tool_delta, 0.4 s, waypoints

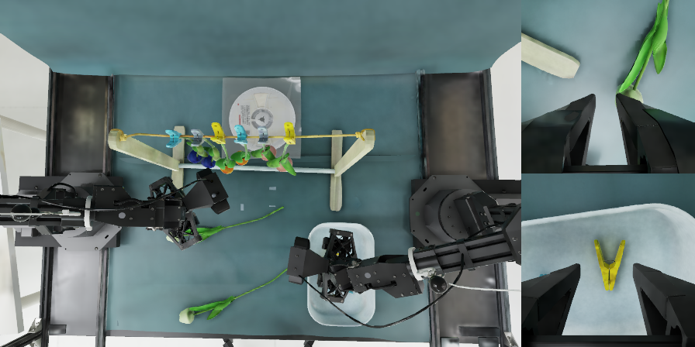R 124 878 -112, -17 99 2, 16 0 99, 37. L -200 821 -5, 1 100 0, 47 0 -88, 14. Camera 975, -3 99 10, 100 3 0

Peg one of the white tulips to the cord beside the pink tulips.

R497503501499500500501 L496501508501497499501
